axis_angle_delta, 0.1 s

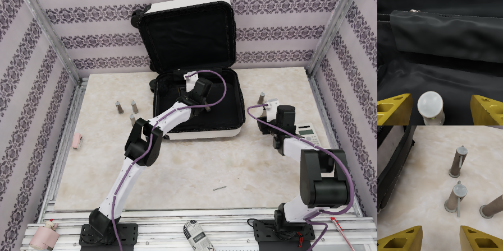R 411 -302 96, 81 7 -58, 16 -98 11, 31. L 592 4 81, 86 16 -48, 18 -98 0, 50. Camera -174 -15 977, 54 3 -84, -2 -100 -4

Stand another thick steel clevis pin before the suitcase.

right position: -3.6 2.9 0.4; rotation: -0.47 0.34 0.82 13.9; gripper: 3.1
left position: 0.0 0.6 -1.4; rotation: 0.26 0.68 0.69 0.4; gripper: 5.1
